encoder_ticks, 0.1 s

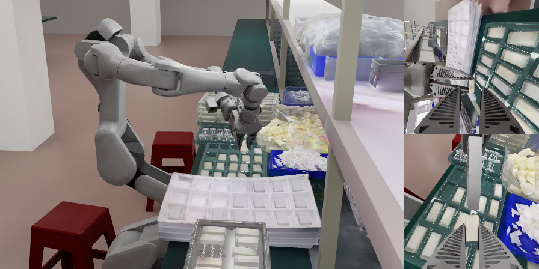R joints 5 -44 -99 -89 34 -14 63, 516 -17 125, -9 51 -86, 94 32 9, 27. L joints 67 63 26 -108 25 -41 -32, 495 38 148, 31 -81 -50, -18 47 -86, 45. Camera 523 -1769 808, -9 93 -34, 100 10 0
2101,1548,921,1032,2438,1885,2769,27,2813,2766,2346,823,2334,1584,1682,45

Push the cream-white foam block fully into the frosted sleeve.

2108,1548,914,1034,2441,1889,2766,17,2813,2766,2346,823,2334,1584,1682,45
